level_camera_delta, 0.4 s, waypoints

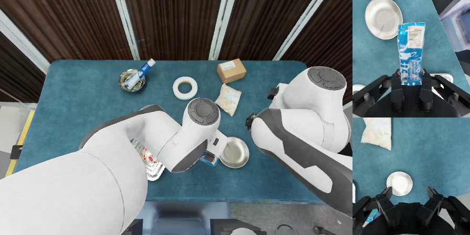R 303 649 210, 2 100 -2, 95 -3 -31, 85. L 58 700 173, 1 100 1, -53 2 -85, 40. Camera 831, -1 92 38, 100 1 0

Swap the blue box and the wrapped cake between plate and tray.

R632489494502498502499 L634508505498500501499
